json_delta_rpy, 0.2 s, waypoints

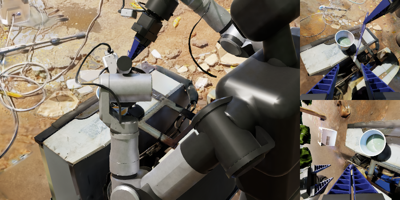R 490 29 240, 12 71 -70, 21 -70 -68, 6. L 388 152 226, 57 -49 -67, -48 -85 21, 59. Camera -329 793 1063, 51 -54 -67, -72 -69 0

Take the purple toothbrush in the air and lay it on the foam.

{"right": {"position": {"x": -39.2, "y": 29.9, "z": -12.1}, "rotation": {"roll": -3.1, "pitch": 6.1, "yaw": 7.1}, "grip": 0.00}, "left": {"position": {"x": -23.5, "y": -19.5, "z": -5.0}, "rotation": {"roll": -1.0, "pitch": 7.8, "yaw": -6.0}, "grip": 0.47}}
